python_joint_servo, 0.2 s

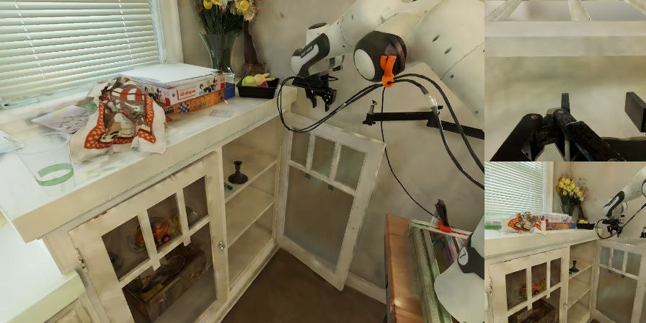R joints -34 55 -34 -65 12 125 57, 424 -693 335, -13 -29 -95, 91 -41 0, 60. Camera 305 474 720, 34 -79 -51, -92 -39 0
arm.servo_j([-0.592, 0.955, -0.587, -1.132, 0.217, 2.182, 0.999])
arm.gripper.move(0.060)

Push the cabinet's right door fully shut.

arm.servo_j([-0.597, 0.983, -0.573, -1.148, 0.220, 2.227, 1.005])
arm.gripper.move(0.019)
